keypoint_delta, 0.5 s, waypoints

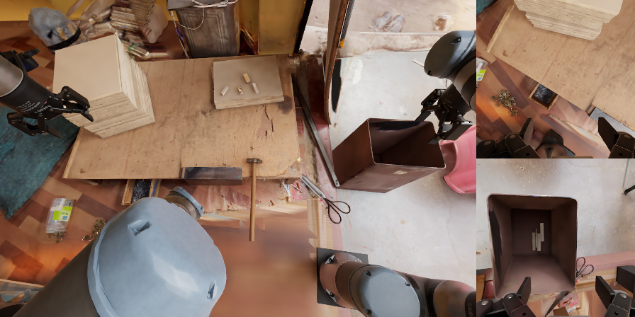R 530 563 299, -2 97 -23, -11 -23 -97, 87. L -472 435 279, 0 100 0, 85 -1 52, 88. Camera 767, -6 93 37, 100 7 0

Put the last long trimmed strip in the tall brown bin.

done
